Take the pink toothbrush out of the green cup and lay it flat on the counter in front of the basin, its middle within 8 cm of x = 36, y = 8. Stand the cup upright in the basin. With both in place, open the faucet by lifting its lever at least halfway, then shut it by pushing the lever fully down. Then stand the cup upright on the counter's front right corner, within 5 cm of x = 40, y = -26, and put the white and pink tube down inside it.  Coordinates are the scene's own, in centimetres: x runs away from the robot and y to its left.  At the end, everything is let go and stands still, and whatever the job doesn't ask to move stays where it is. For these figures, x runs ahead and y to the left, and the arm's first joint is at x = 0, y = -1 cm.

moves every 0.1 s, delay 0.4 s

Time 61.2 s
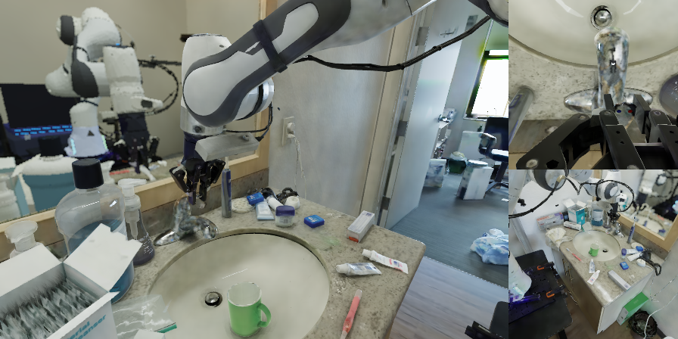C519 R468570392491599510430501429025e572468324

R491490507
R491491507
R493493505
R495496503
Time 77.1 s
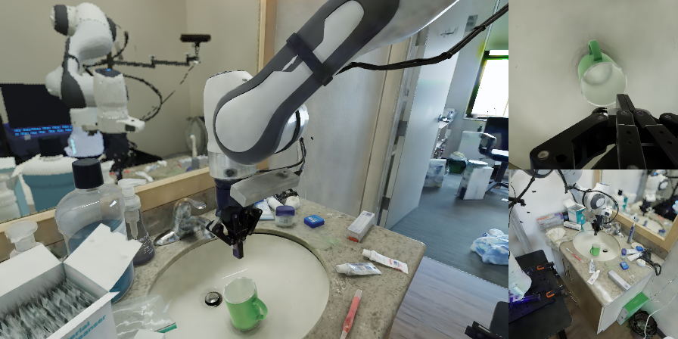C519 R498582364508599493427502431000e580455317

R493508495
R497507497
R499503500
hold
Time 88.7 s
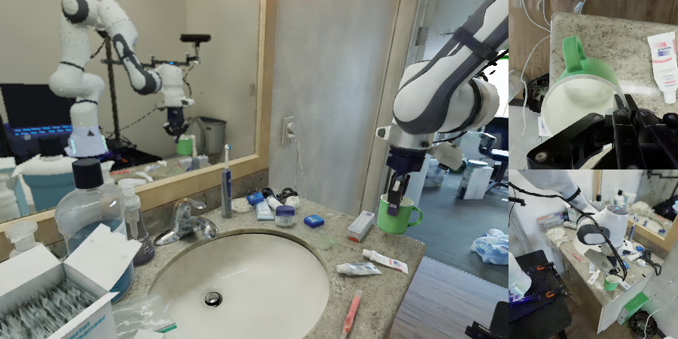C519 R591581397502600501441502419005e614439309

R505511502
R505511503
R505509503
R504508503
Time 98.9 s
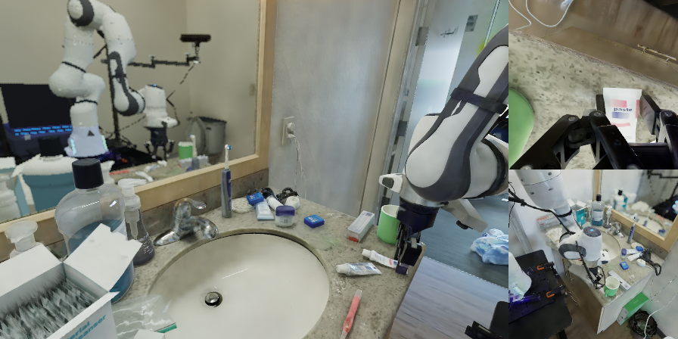C519 R589602376499600501461500408043e610443315

R500500500500500500464
R500500500500500500464
R500500500500500500464
hold
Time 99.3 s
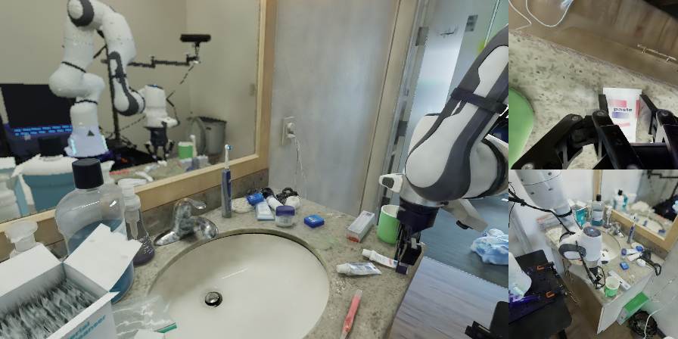C519 R589602376499600501461500408036e610442315

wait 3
R500489500
R500478500
R500462500
R501447498
R502454497
R503466496
R505481494
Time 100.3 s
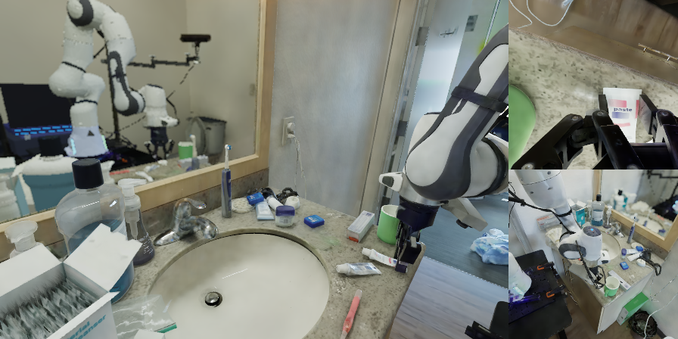C519 R589600377499600501461501408036e611441312

R506491492
R506496493
R505496494
R503495496
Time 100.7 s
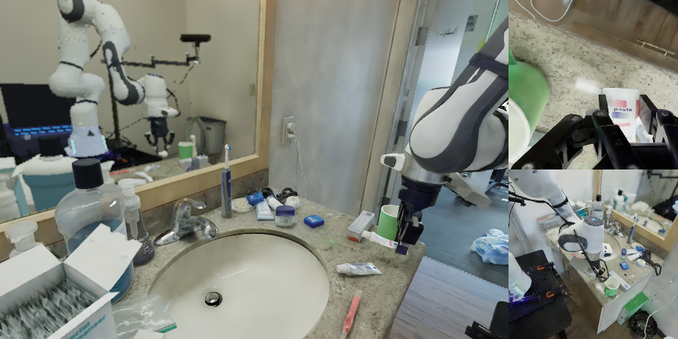C519 R588589378498600502462501408036e614438304

R501495497
R499496498
R499498499
hold
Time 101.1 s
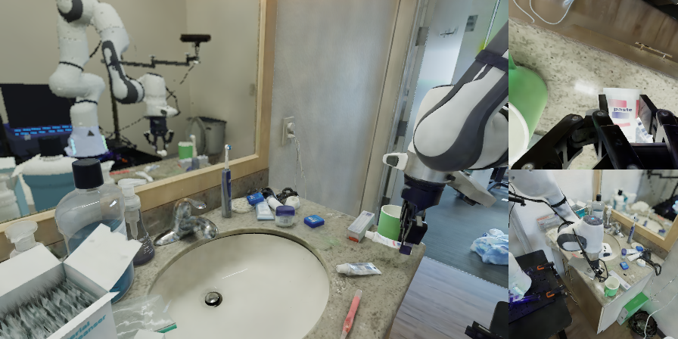C519 R589589376499600501462500408036e615437303

hold
hold
hold
R502496503498500495490
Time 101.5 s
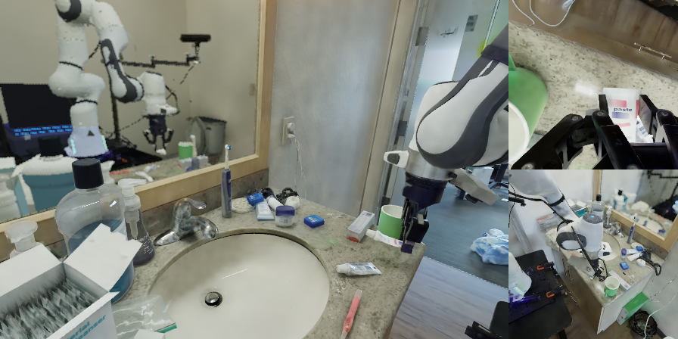C519 R589588376499600501461500408036e615437301

R505490506496500490490
R507482512493500484490
R508475517492501480490
R507472520491501477490
R506472521490501476490
R505475522489500476490
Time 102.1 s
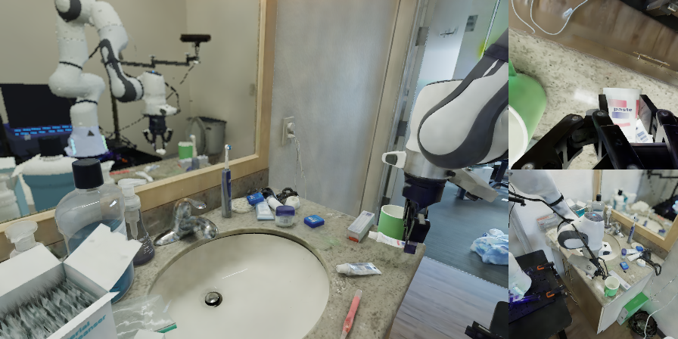C519 R592585376511599495462500408036e615437301

R504479522489500476490
R503482523488500475490
R502484523488500475490
R501484523488500475490
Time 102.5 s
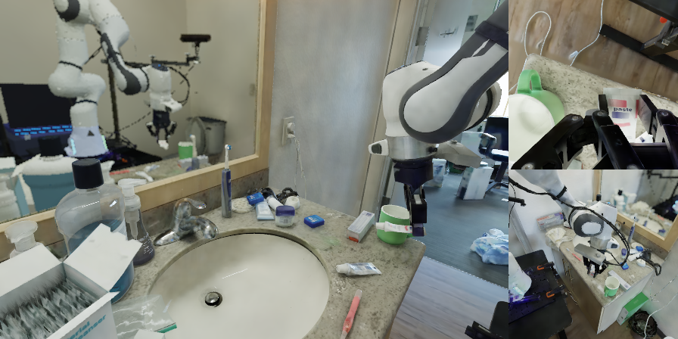C519 R597574379535593486461501408036e613438303

R500485523488500475490
R500484523488501475490
R499485523487501476490
R500486524487501476490
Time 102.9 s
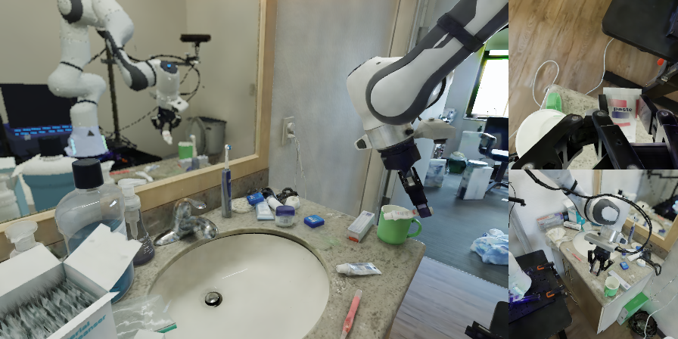C519 R601565383558578477461502408036e607442311

R501487526487501476490
R506497533488501479490
R511507540489501483490
R510513536491500489490
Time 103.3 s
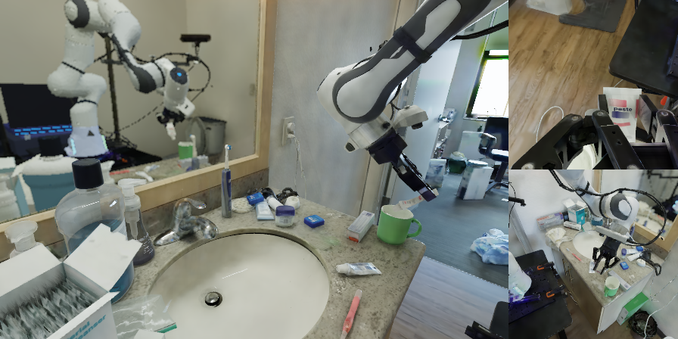C519 R604557387574561470461502408036e600448320

R503529530492500495490
R494541523493500499490
R489544518494500501490
R487546514494499502490
